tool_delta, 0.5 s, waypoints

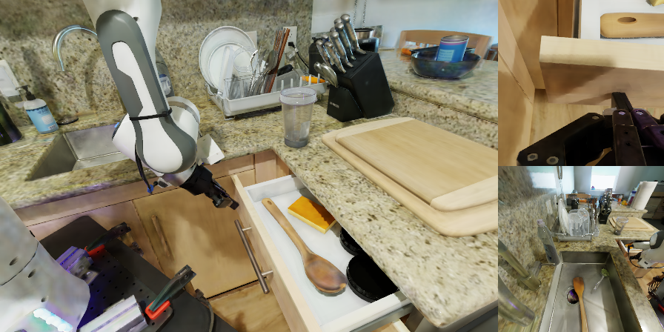R -75 460 515, 60 79 13, 35 -11 -93, 0. Camera 522, -4 55 84, 100 7 0

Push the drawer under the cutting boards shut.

R580499569505527503499
